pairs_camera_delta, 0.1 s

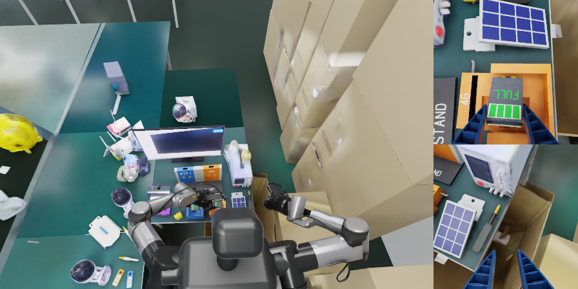R 293 312 1325, -27 3 96, 88 -39 26, 26. L -11 359 1402, 56 37 74, 8 87 -49, 41. Camera 1450, 0 -55 -83

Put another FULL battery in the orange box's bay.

R: position x=+0 y=+0 z=+0 grip=-1 | L: position x=-1 y=+0 z=+2 rotation rx=+0.4 ry=-0.4 rz=-0.4 grip=-19
